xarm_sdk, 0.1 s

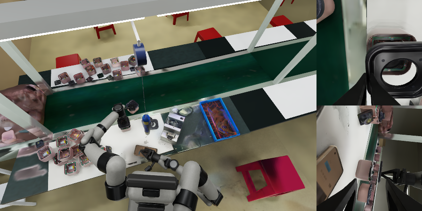R 257 101 94, 33 93 -18, 0 19 98, 39. L 505 288 113, 0 1 -100, -92 -40 -1, 5. Camera -82 -20 1304, 51 3 -86, 8 -100 2
right.set_servo_cartesian([257.5, 100.7, 94.4, 100.2, 3.8, 160.8])
right.set_gripper_position(369)
left.set_servo_cartesian([505.1, 288.3, 113.0, -179.6, 0.2, -66.7])
left.set_gripper_position(47)

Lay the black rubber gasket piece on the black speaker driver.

right.set_servo_cartesian([254.1, 98.8, 91.7, 101.2, 3.3, 160.7])
right.set_gripper_position(377)
left.set_servo_cartesian([508.0, 288.9, 109.3, -179.8, 0.4, -66.7])
left.set_gripper_position(0)
